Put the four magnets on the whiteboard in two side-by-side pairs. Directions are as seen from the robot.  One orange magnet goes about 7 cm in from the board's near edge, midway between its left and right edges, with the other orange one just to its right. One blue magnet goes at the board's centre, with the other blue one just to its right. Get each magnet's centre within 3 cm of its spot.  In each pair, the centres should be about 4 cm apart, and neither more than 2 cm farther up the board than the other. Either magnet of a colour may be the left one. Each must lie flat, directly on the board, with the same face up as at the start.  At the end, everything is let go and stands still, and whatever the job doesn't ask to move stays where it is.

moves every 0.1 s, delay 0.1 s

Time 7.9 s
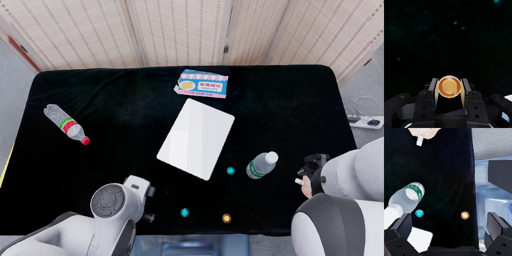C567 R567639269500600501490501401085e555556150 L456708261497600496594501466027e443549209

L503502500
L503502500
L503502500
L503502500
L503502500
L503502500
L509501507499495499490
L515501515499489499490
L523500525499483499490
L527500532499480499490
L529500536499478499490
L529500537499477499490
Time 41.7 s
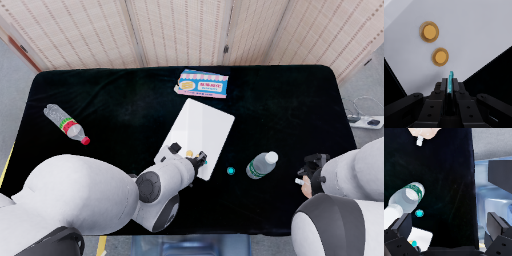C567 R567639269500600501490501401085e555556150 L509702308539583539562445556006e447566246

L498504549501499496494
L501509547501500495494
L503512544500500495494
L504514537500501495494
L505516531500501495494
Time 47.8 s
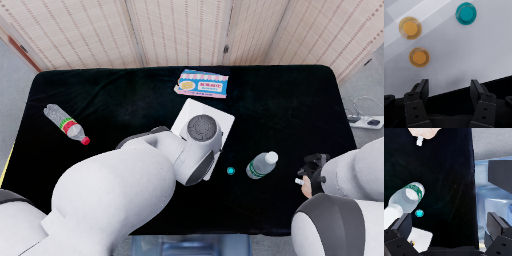C567 R567639269500600501490501401085e555556150 L521704312510599509556487582050e463567239

L536504475491492509500e529511492
L537510476494494507500e529513494
L535515478497496505500
L529515483498497503500
L523518489498497502500
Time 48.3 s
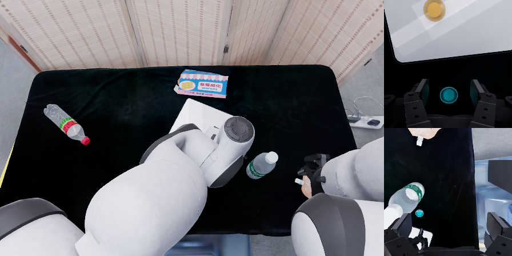C567 R567639269500600501490501401085e555556150 L532705303502600502553498585050e469568236

L517519494499497501500
L515518497
L515517498
L515513499e519512497
L514512501e518511496
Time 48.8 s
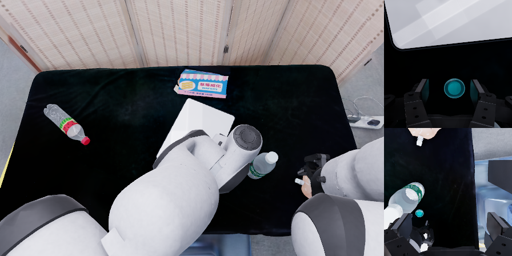C567 R567639269500600501490501401085e555556150 L535711299500600500552500586050e474571236

L513512502
L513512502
L512513503
L511514504
L510511504
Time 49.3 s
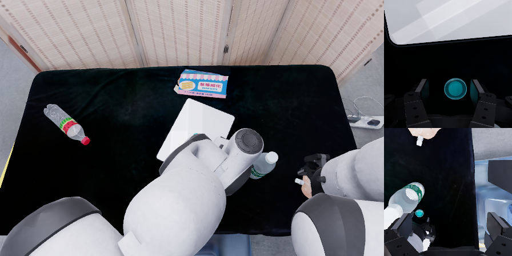C567 R567639269500600501490501401085e555556150 L536714298500600500551500586050e477573236

L511508504
L511505503
L511503503
L511503503
L511503503
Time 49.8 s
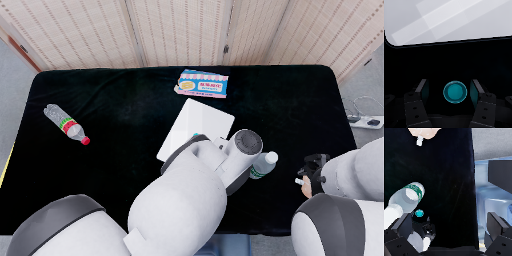C567 R567639269500600501490501401085e555556150 L536715299500600500550500587050e478574237

L509503503
L506503502
L503503501
hold
hold
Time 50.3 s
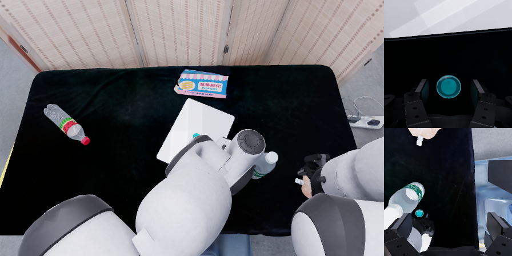C567 R567639269500600501490501401085e555556150 L539716299501600501550499586050e479575237

hold
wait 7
L499499500500500500482
L499499500500500500482
L499499501500500500483
L500501502
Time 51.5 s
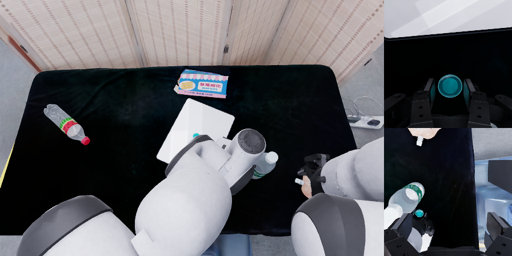C567 R567639269500600501490501401085e555556150 L538716299500600500550499586033e479575236

hold
hold
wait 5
L499502500500500500468
L499502500500500500468
L500502500500500500469
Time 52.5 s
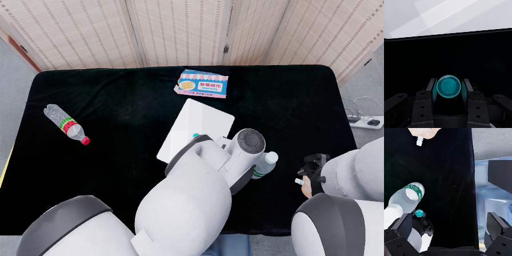C567 R567639269500600501490501401085e555556150 L538716299501600501550499586029e479575236

L500501500500500500473
L500501500500500500473
L500501500500500500473
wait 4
L500487500
L500473500
L500473500
L499474499
L498479497
L497483495
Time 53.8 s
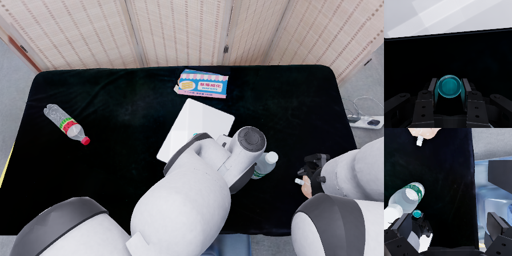C567 R567639269500600501490501401085e555556150 L539712301502600502550497587027e478574236

L496486494
L496487494
L497487495
L497490496
L497494497
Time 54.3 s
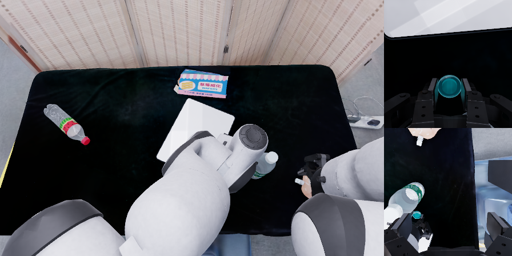C567 R567639269500600501490501401085e555556150 L539709300501600500550499587027e477572235

L497499497
L498502498
L499503500
L501502501
L502501502
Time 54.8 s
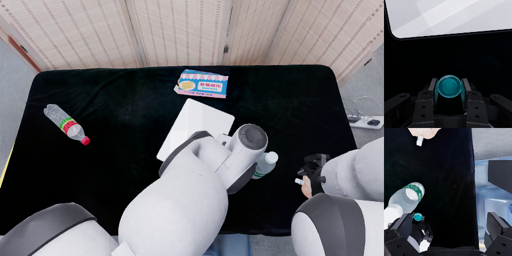C567 R567639269500600501490501401085e555556150 L538709299501600500550500587027e476571234

L502501502
L502501502
L502501503
L502501503
L502501503
L501501502
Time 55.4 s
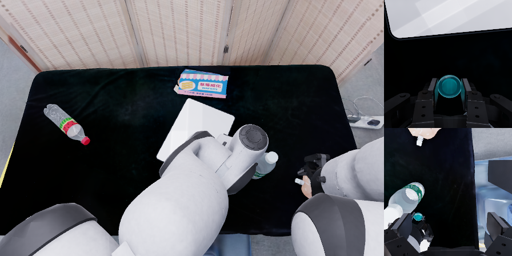C567 R567639269500600501490501401085e555556150 L538708299500600500551500586027e476571234

L501501502
L501502501
L501502501
L501502501
L495501509
L489500518
L482498528
L477497535
L474498539
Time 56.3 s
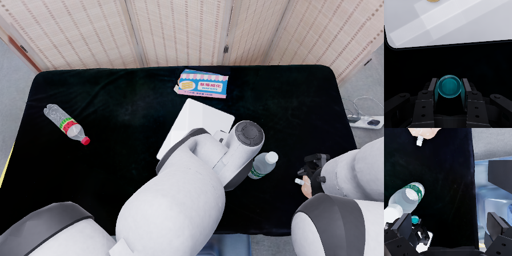C567 R567639269500600501490501401085e555556150 L534708305500600502549498587027e475571235

L473498539
L474499538
L475500536497502500490
L477503535497502500490
L479505532497502500490
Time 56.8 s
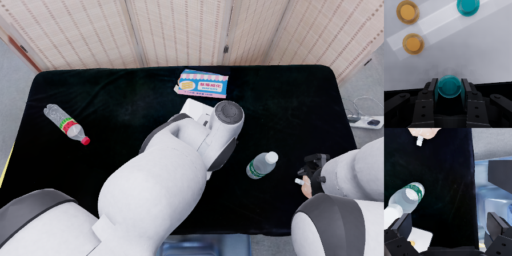C567 R567639269500600501490501401085e555556150 L523706319500600503549497587027e471572240

L485505525497502500490
L489508520497501499490
L492510515497501499490
L493510513497501499490
L494510511497502499490
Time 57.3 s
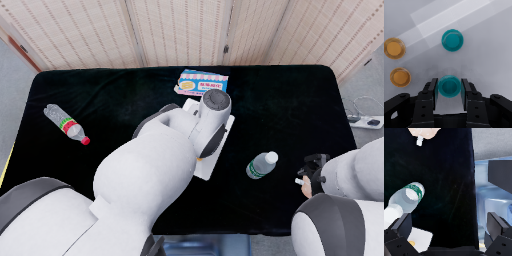C567 R567639269500600501490501401085e555556150 L516709327499600503550498587027e470575245

L496508509497501499490
L499508506497501498490
L500508503497501498490
L501510502497501498490
L501511502497501498490
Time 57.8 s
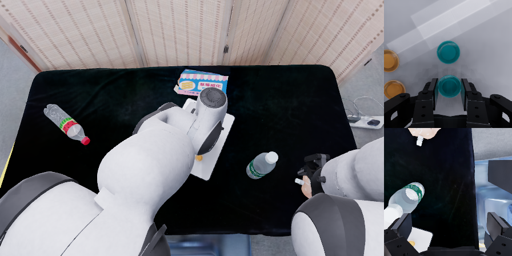C567 R567639269500600501490501401085e555556150 L515711329499600503550498587027e470577247

L502510502498501498490
L503508502498501498490
L503505502498501497490
L503502502498501497490
L503501502498501497490
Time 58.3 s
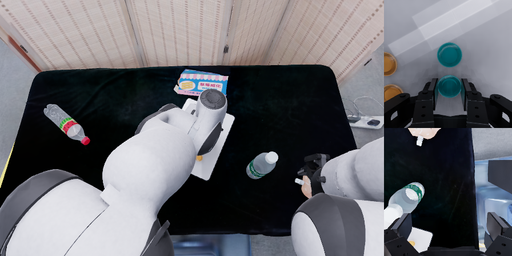C567 R567639269500600501490501401085e555556150 L514714329498600502550499587027e471579248

L503501502498501497490
L503501502498501497490
L503501501498500497490
L503501499498500498490
L503501498
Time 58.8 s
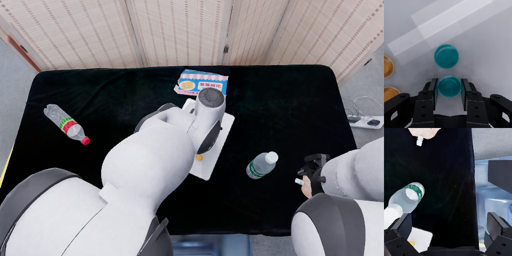C567 R567639269500600501490501401085e555556150 L514714330500600501551499586027e470579248

L503501498
L502500498
hold
hold
hold
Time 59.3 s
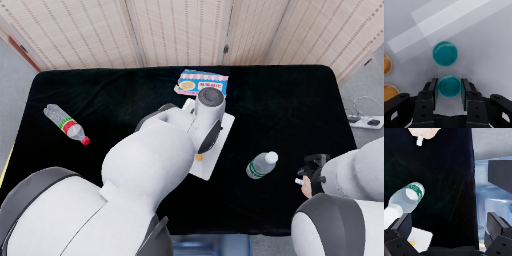C567 R567639269500600501490501401085e555556150 L515714330501600500551499586027e470579249

hold
hold
L499499500500500500523
L499499500500500500523
L499499500500500500523
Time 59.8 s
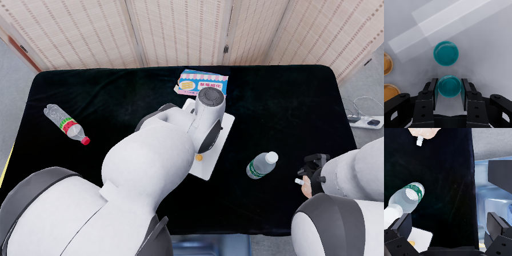C567 R567639269500600501490501401085e555556150 L515714330500600500551500586034e470579249

L499499500500500500516
L499492500
L499484500
L499469500
L498454499
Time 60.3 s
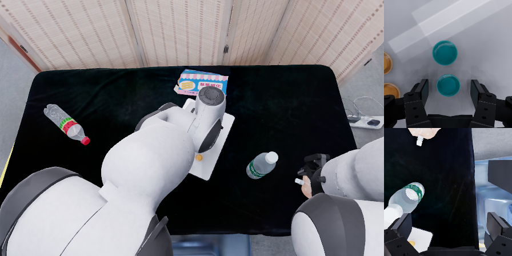C567 R567639269500600501490501401085e555556150 L516712330501600500551500586050e469578248

L497439498501500500535
L496430497501500500535
L494430496501500501533
L493435494501500501522
L492448494501500502510
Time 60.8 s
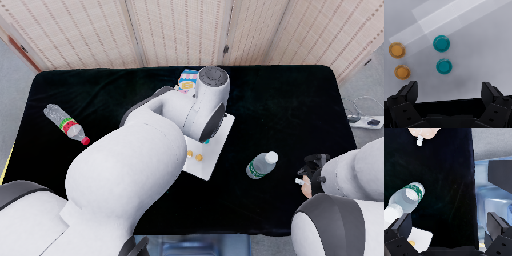C567 R567639269500600501490501401085e555556150 L517693331503600499551499586080e465571243

L492461494
L493478495502500503500
L493490496502500503500
L493497497502500503500
L492500497502500504500
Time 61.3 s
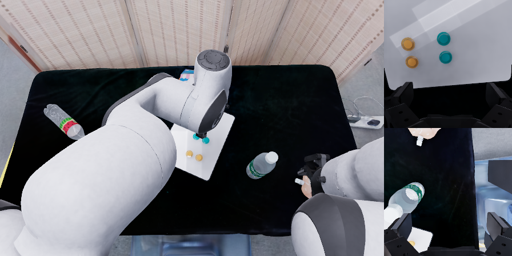C567 R567639269500600501490501401085e555556150 L517680331504600499551499586085e462565238

L492500497502500504500
L492500497502500504500
L492499497502500503500
L494499497
L496498498
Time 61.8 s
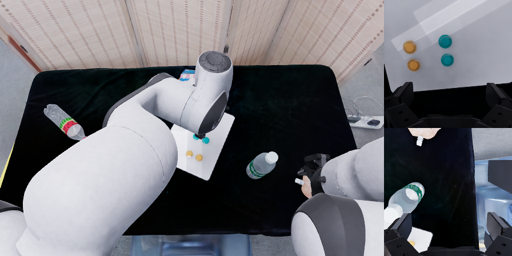C567 R567639269500600501490501401085e555556150 L516681330501600500552500586085e462565237

L498497499
L500497500
hold
hold
hold
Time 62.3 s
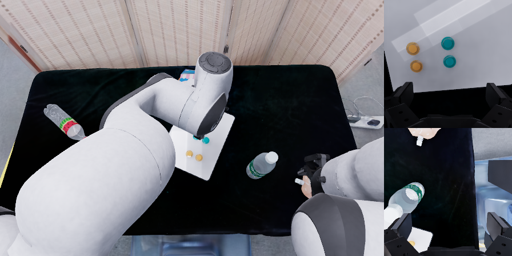C567 R567639269500600501490501401085e555556150 L515680330501600501551499586085e462564236

L501502501
hold
hold
hold
hold
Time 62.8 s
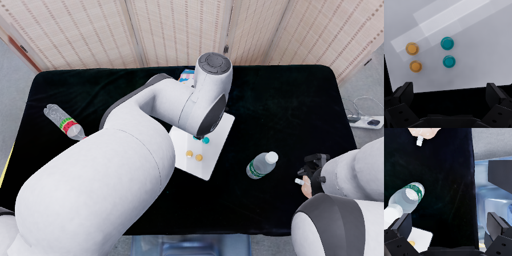C567 R567639269500600501490501401085e555556150 L515680330501600501551499586085e462564236

hold
hold
hold
hold
hold
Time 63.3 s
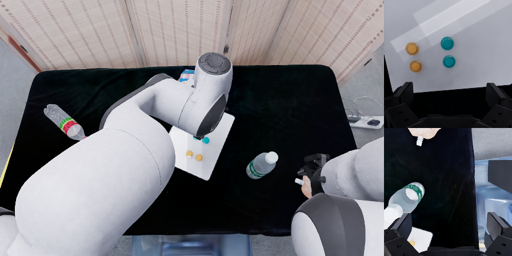C567 R567639269500600501490501401085e555556150 L515680330501600501551499586085e462564236

hold
hold
hold
hold
hold
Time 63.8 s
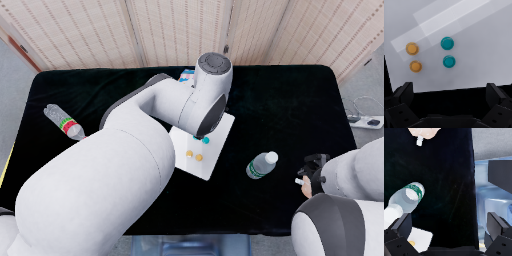C567 R567639269500600501490501401085e555556150 L515680330501600501551499586085e462564236

done
